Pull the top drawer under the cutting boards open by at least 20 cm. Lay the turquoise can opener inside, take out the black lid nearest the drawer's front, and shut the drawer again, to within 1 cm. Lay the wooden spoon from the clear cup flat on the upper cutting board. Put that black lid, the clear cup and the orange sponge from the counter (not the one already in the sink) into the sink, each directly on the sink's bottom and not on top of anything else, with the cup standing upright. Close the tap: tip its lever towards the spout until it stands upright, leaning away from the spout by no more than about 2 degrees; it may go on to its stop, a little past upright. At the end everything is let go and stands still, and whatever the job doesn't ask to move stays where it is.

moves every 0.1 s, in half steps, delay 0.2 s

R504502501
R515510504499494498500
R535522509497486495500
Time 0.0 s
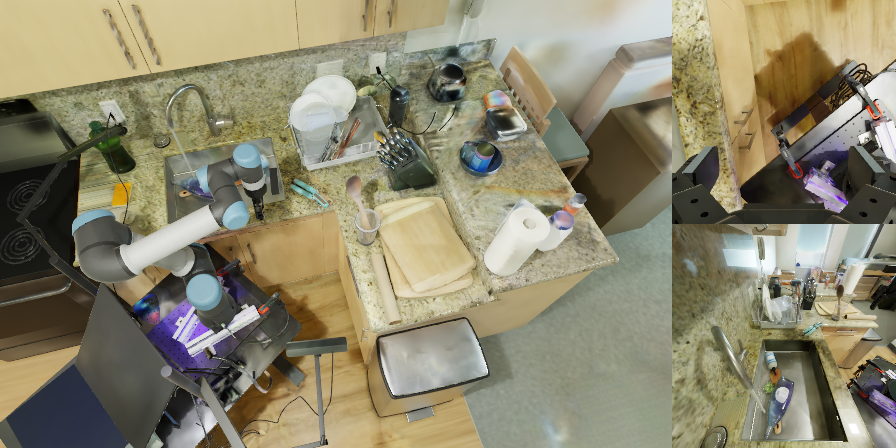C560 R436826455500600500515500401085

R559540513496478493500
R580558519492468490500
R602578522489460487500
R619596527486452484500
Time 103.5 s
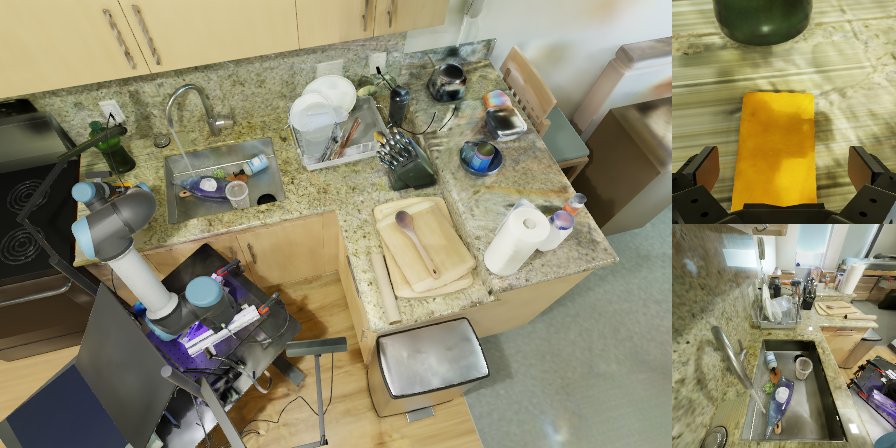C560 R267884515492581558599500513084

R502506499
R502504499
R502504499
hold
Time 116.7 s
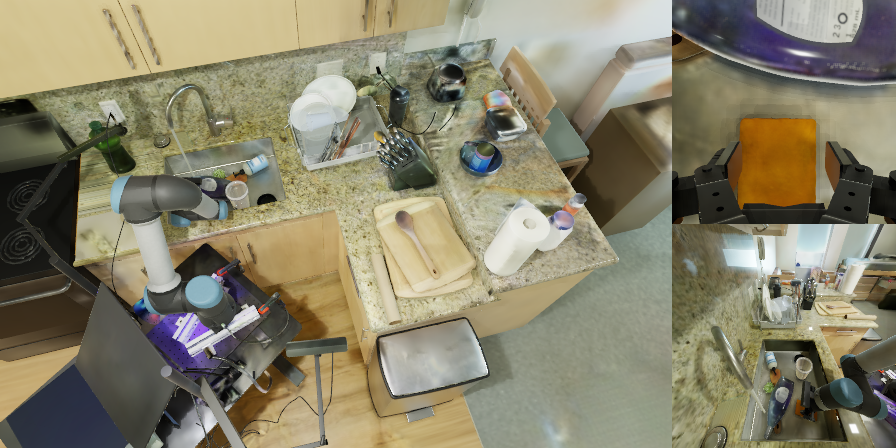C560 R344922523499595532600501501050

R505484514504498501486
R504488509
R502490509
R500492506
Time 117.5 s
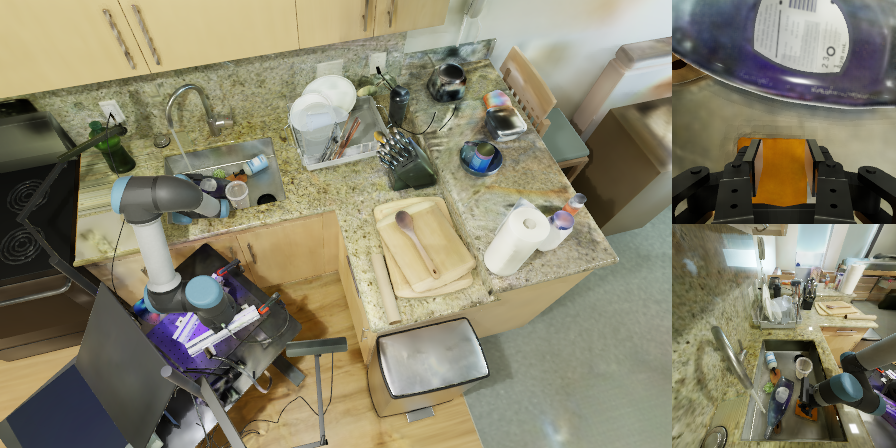C560 R346919526498593536600501502029

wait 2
R502494523506500501500
R511468587516498508500
R526426678535494515500
R556374771557490521500
R553388737549490519500
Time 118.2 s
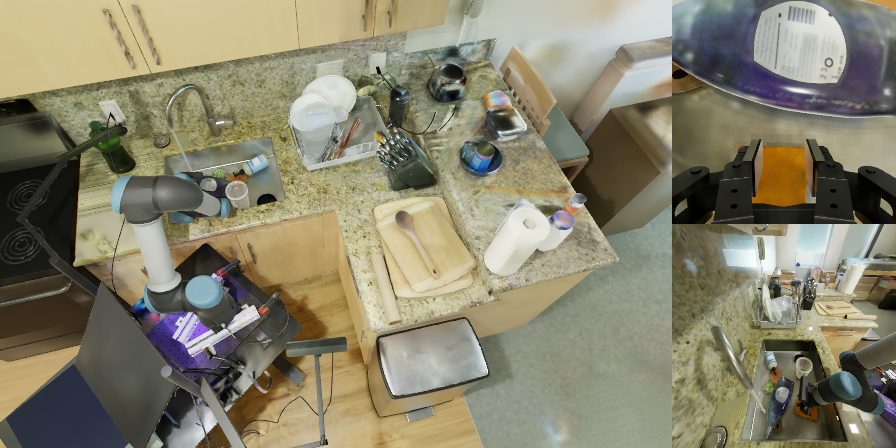C560 R346917530497592538600503502029

R587346780563486518500
R571382706548488512500
R606340738564484508500
R587378677548488504500
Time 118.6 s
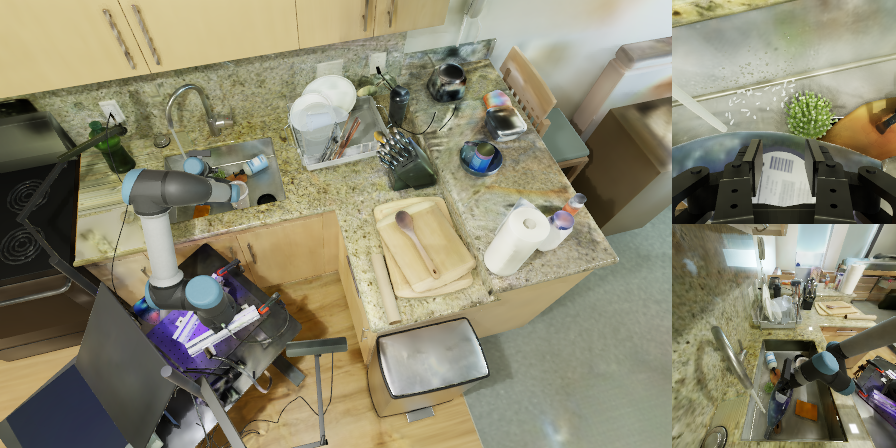C560 R353902560487581557599510508029

R620340700562484501500
R595378646546488499500
R617352654555486496500
R623350641553486493500
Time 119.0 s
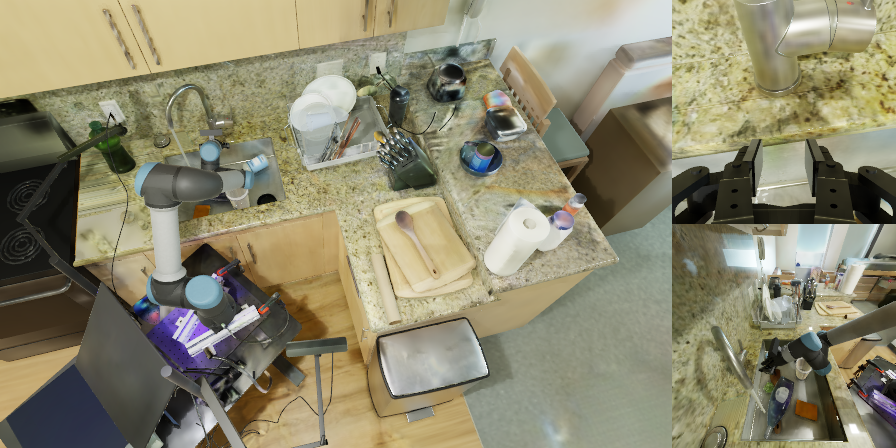C560 R364884585481565573598510516029

R610368617548488492500
R582406581535490492500
R554444549522494495500
R529474524511496497500
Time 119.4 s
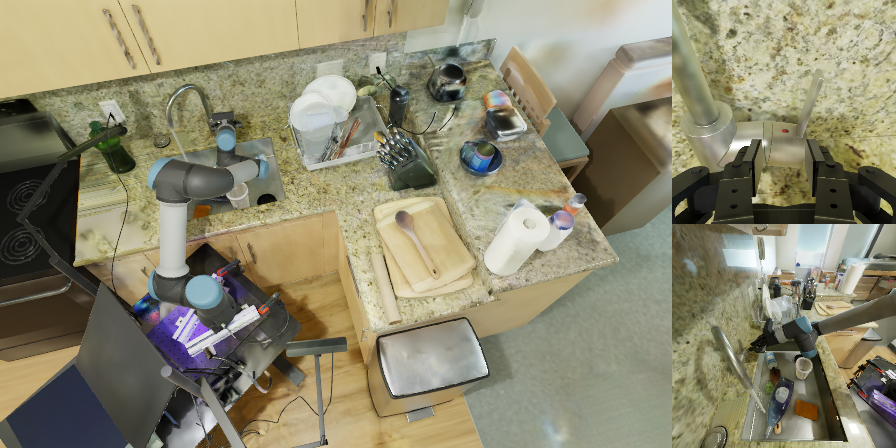C560 R379865604478547586597503524029

R514492512
R507502506
R503506503
R501506502
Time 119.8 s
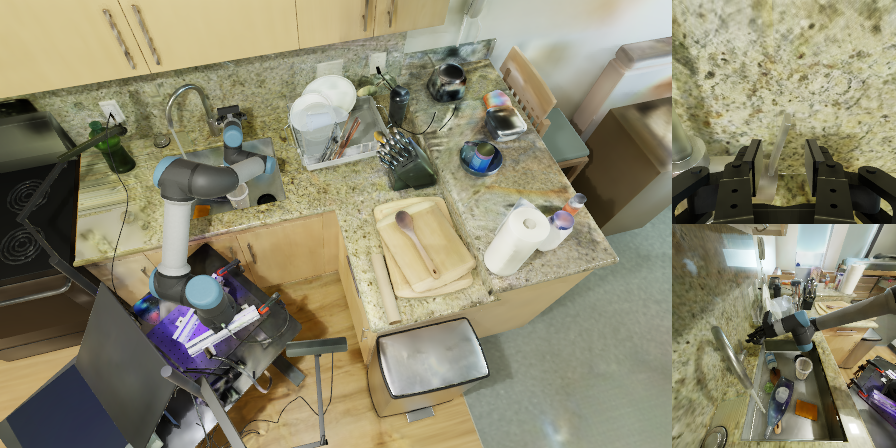C560 R382861606477543588597500525029

R500506500
R500504500
hold
hold
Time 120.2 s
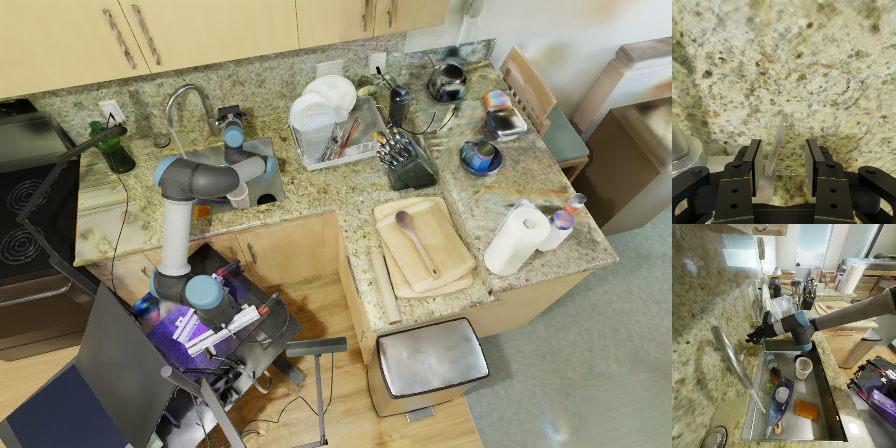C560 R383861607477543588597500525029

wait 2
R496504509
R493508519
R491512529
R489516534
R488516538
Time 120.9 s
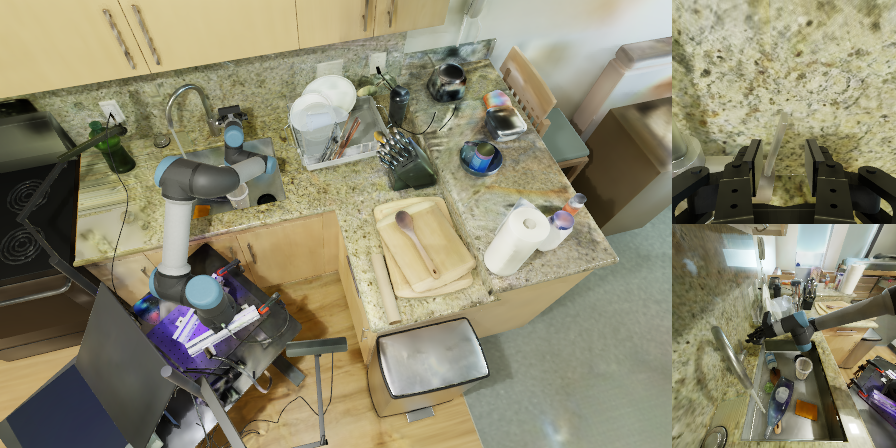C560 R383862608477543588597500525029

R488518540
R487516542
R485516542
R485516542
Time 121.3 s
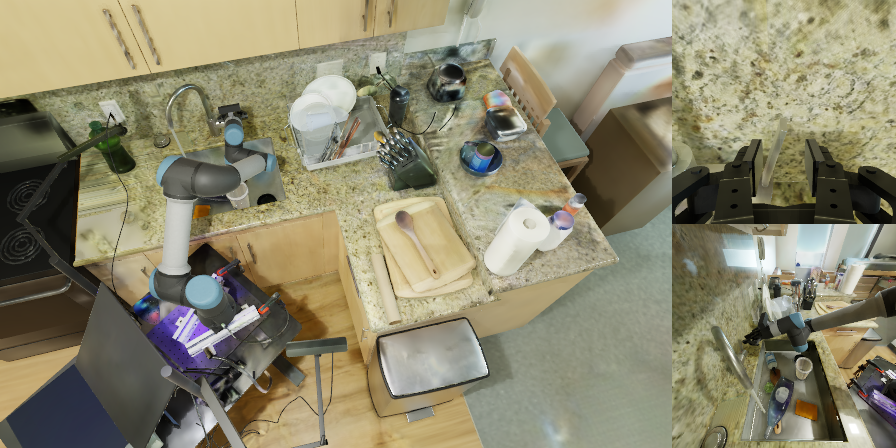C560 R382864612477543588597500525029

R485514542
R488512532
R482510528
R479508524
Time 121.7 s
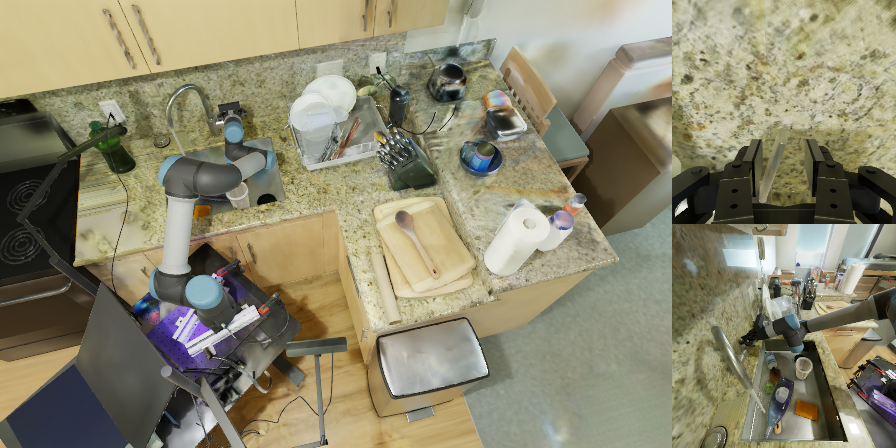C560 R381866617477543588597500525029

R480506520
R476504512
R476502506
R475500502
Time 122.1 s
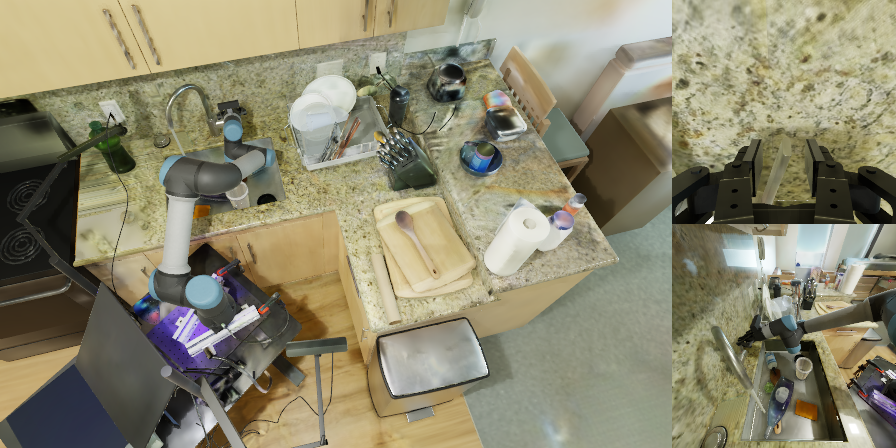C560 R379867620477543588597500525029

R475500500
R476498498
R476498496
R478498496
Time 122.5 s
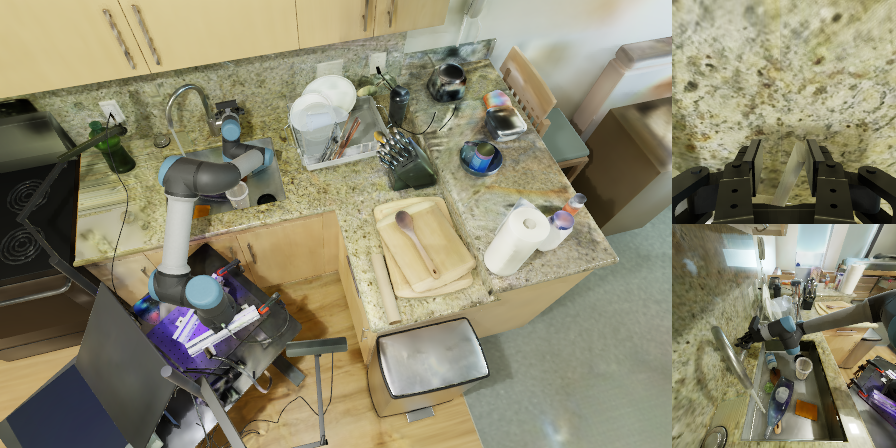C560 R376867620477543588597500525029

R479498495
R479496495
R479496495
R481496495
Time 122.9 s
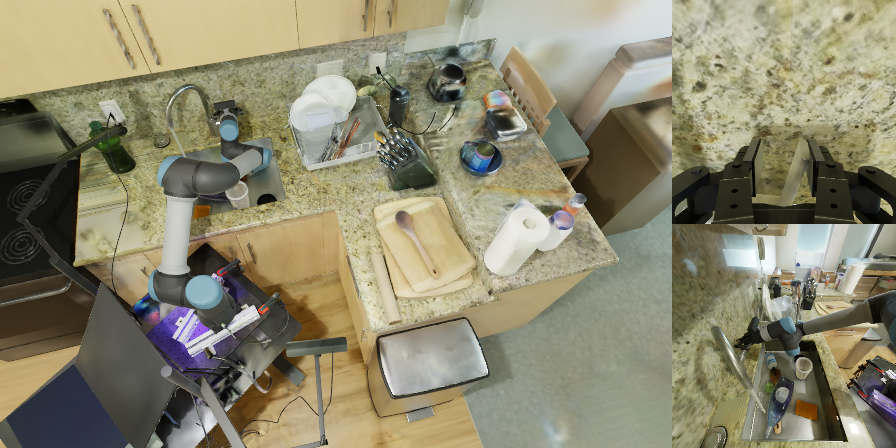C560 R375867620478543588597500525029

R481494495
R483494496
R483494496
R483492496
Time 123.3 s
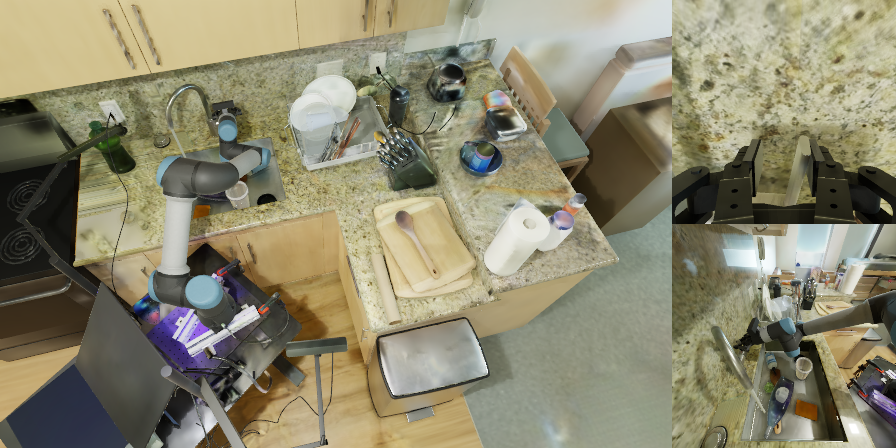C560 R374867620478543588597500525029

R483492496
R483492494
R485492494
R485492494
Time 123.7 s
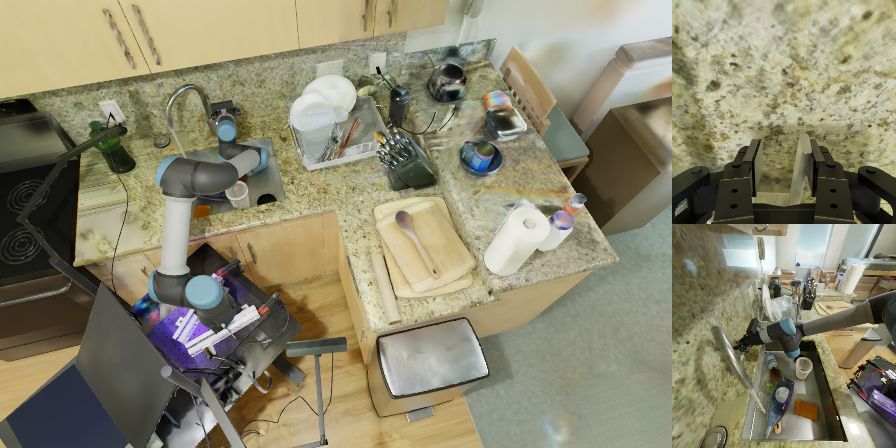C560 R372867620478543587597500525029

R485492496
R485492496
R485494496
R486494497
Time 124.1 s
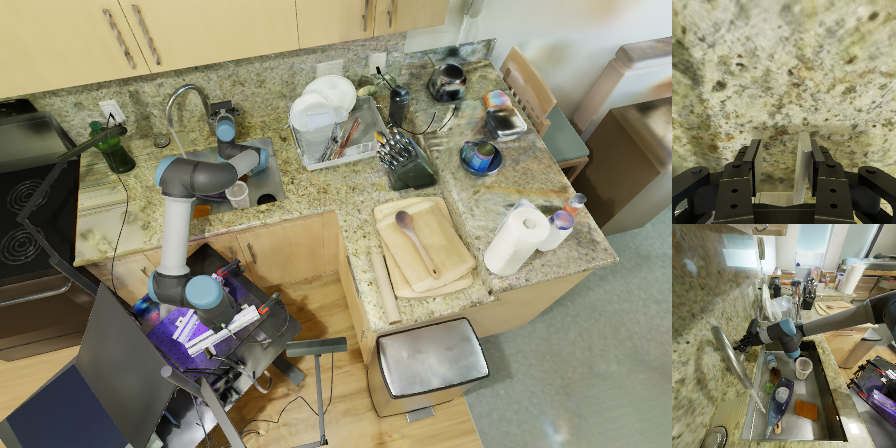C560 R372867619477543587597500525029

R486494497
R488494497
R488494497
R491494496
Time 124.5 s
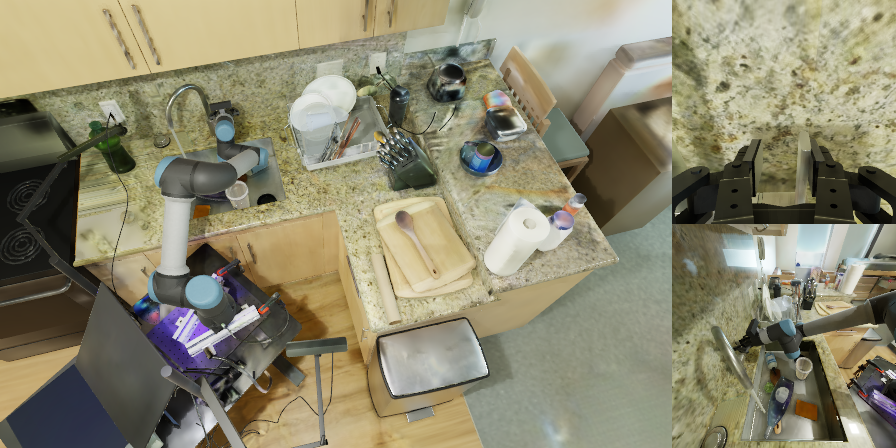C560 R371867619478543588597500525029

R491494496
R491494496
R490494498
R492496498
R496498499
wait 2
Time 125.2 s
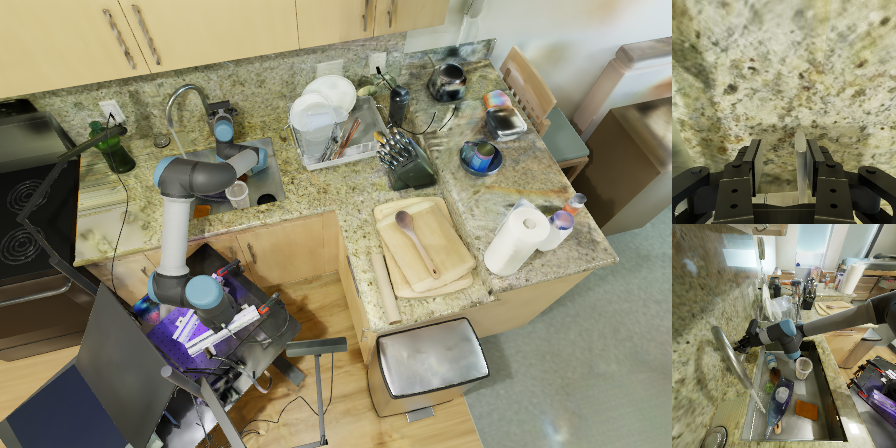C560 R370866619477543588597500525029

hold
R510498501
R518496503
R523478481
R529462460
R535438428498500500540
R539420403494502499540
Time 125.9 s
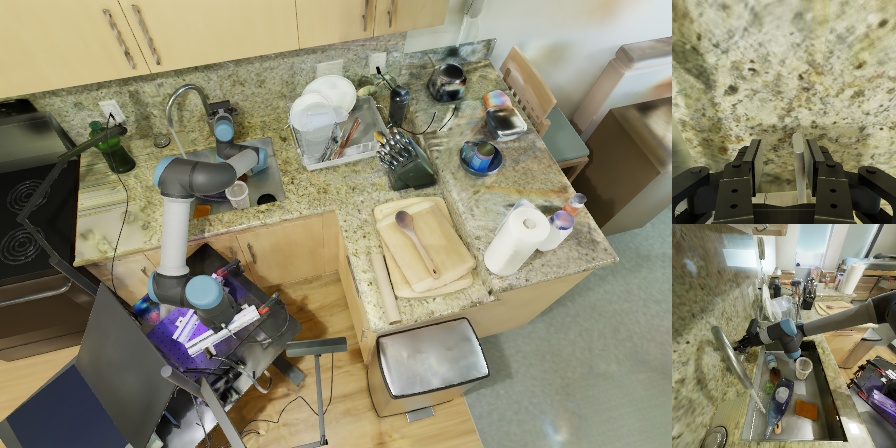C560 R370866618477543587597500526029

R542408385488502497540
R545402375483502496540
R541410382481502495540
R538420394481500495527
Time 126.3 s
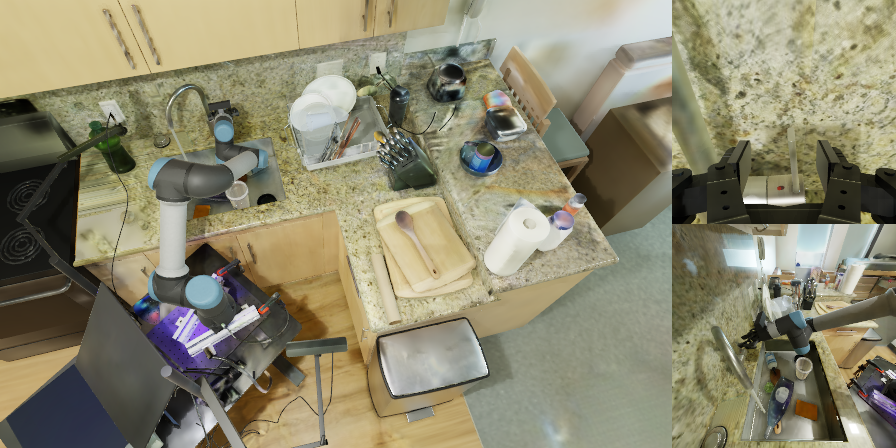C560 R374855606477546586597501525058

R530444425486500497515
R523466452490500498514
R517482475
R513492489
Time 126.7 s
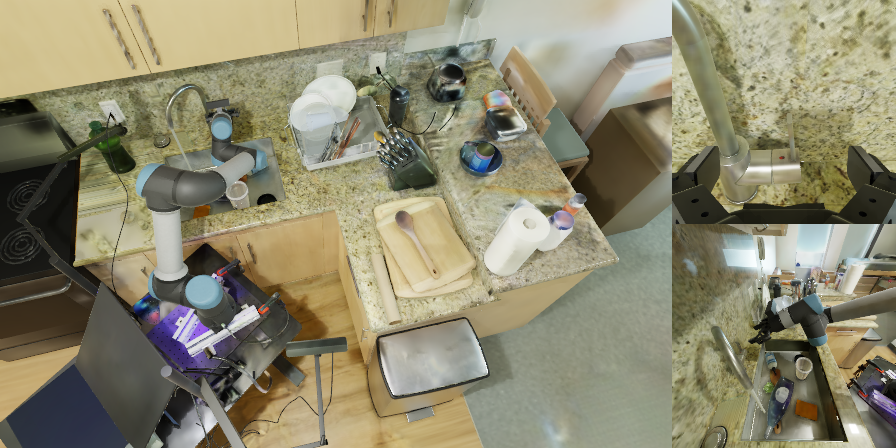C560 R377847595478552583597501526084

R513498497
R513500499
R510500501
R508500502
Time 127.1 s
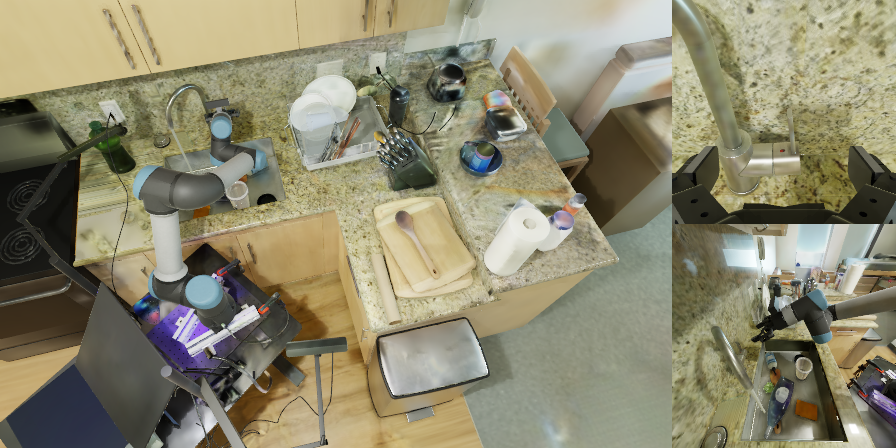C560 R378845593478553582597501526085

R504500501
hold
hold
hold
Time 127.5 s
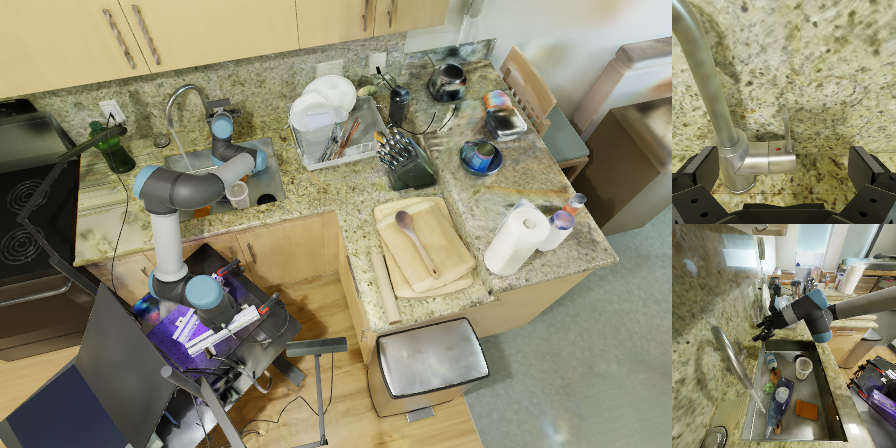C560 R379845592478553582597501525085

hold
hold
hold
hold
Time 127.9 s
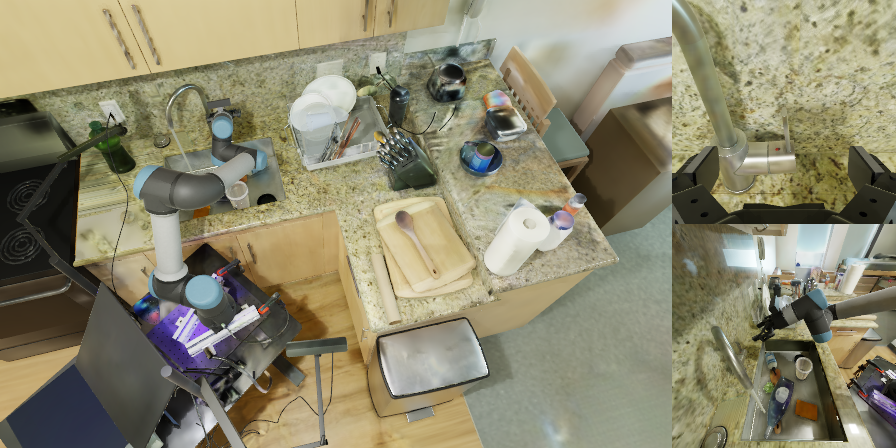C560 R379845593478553582597501525085

hold
hold
hold
hold
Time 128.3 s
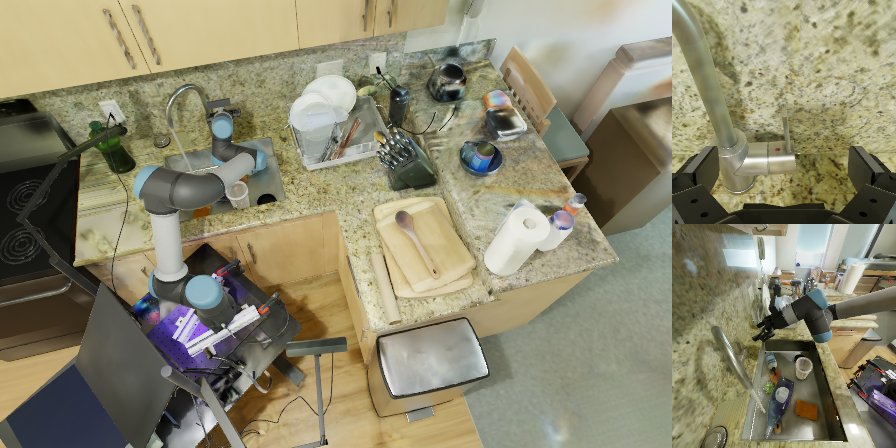C560 R379845593478553582597501525085

hold
hold
hold
hold
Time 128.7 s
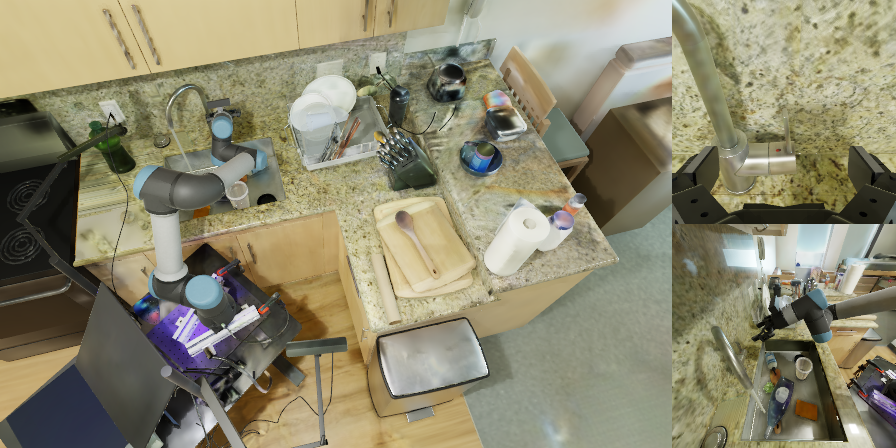C560 R379845593478553582597501525085

done
